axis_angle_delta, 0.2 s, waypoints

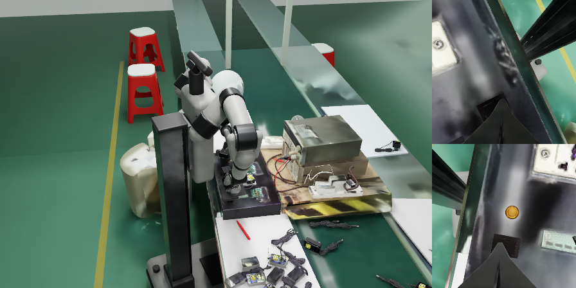R 102 -172 88, 5 50 -87, 100 -9 1, 0. L 157 19 82, -42 -32 -85, -75 64 14, 0. Base. Camera -474 -1368 1277, 33 76 -56, 92 -40 0

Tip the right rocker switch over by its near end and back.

right position: 0.2 0.4 -0.2; rotation: 0.98 0.14 0.12 0.3
left position: 1.1 0.4 0.4; rotation: 0.93 -0.16 -0.34 0.3
